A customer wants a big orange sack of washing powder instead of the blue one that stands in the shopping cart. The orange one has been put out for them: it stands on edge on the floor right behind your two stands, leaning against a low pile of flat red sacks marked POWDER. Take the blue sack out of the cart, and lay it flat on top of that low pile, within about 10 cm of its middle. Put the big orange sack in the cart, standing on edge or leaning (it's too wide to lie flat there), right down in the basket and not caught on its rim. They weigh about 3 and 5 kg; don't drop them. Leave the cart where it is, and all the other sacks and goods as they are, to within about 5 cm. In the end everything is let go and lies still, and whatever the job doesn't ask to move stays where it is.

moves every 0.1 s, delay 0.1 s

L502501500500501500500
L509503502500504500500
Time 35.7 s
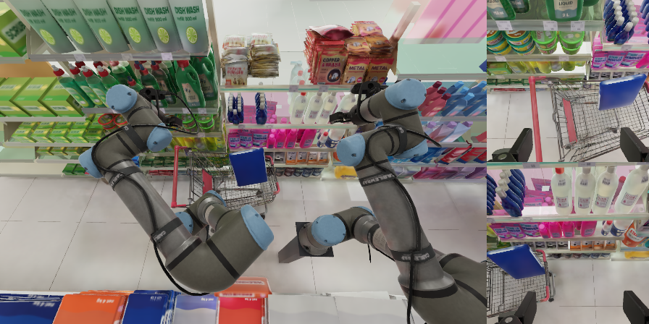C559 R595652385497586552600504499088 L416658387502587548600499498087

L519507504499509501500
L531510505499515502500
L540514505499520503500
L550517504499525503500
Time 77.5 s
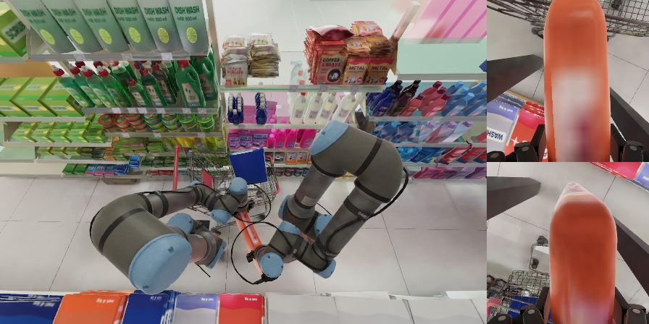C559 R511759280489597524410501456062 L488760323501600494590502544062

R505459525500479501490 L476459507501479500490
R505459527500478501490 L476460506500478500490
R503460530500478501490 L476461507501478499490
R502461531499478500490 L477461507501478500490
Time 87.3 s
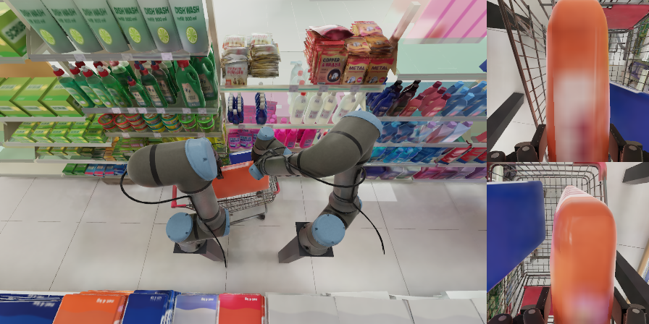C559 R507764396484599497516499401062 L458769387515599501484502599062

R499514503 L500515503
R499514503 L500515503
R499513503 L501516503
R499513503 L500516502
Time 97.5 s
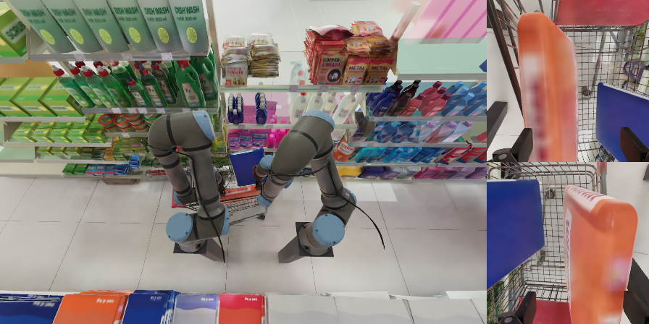C559 R509787383482598510515513402088 L460793376513598515486487598087

R526449509 L506448524
R535451512 L509451534
R527470509 L508470527
R512486504 L503487511
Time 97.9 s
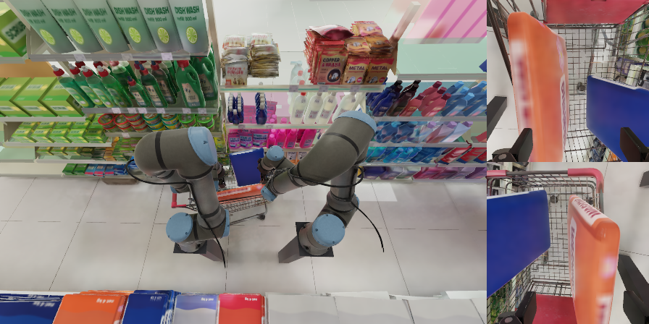C559 R519768386482598511515514402088 L463773386513598515486487598087

L500501498
hold
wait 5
R517485501498505499500
R535470502497509498500
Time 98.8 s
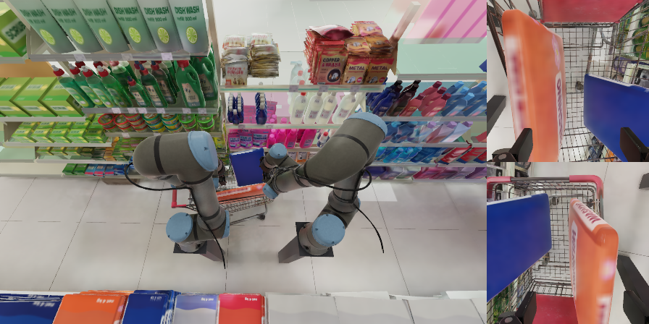C559 R520768386483598511515513402088 L463773385513598515486487598087

R548457504497514498500
R548458504498514498500
R548458504498514498500
R549457504497514498500
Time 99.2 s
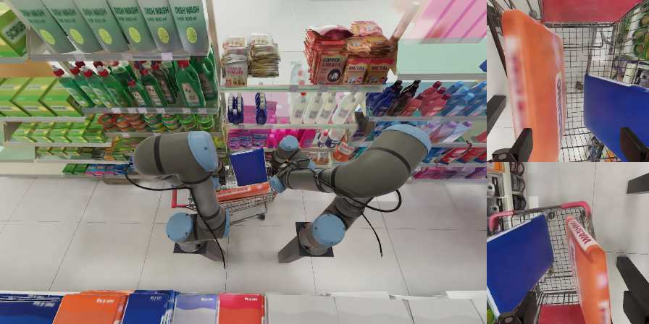C559 R536754386487599509500509400088 L463773385513598514486487598087

R548457504497514498500
R548457505497514498500
R547457504498514498500
R548457505498514498500
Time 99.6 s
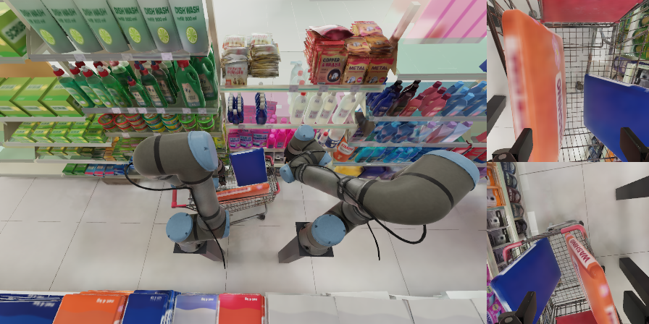C559 R553739387491599507483505402088 L463773385513598514486487598087

R548457504497514497500
R549457505497514497500
R549457504497514497500
R549457504498514498500
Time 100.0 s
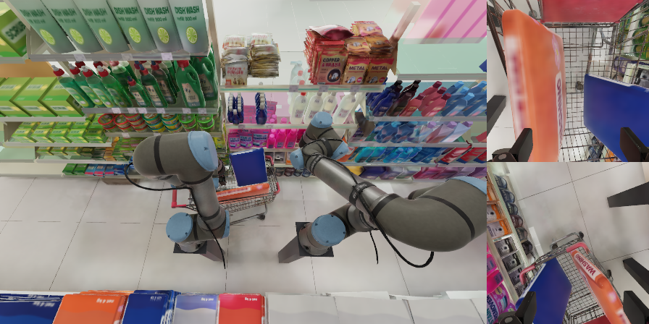C559 R571724388496600504466503406088 L463773385513598514486487598087

R548457504497514498500
R548457504498514498500
R549458504497514497500
R549458504498514497500
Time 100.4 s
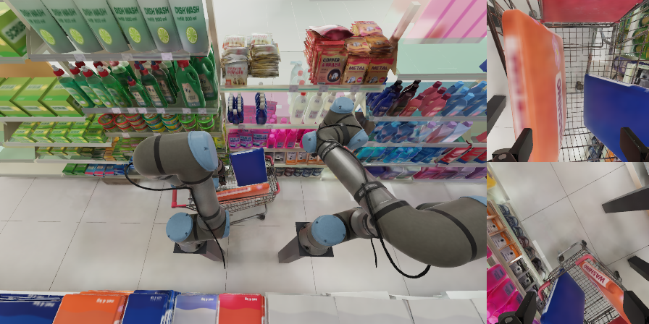C559 R590707389499600501449501414088 L463773385513598514486487598087

R532473503498509498500
R514488501499504500500
hold
hold
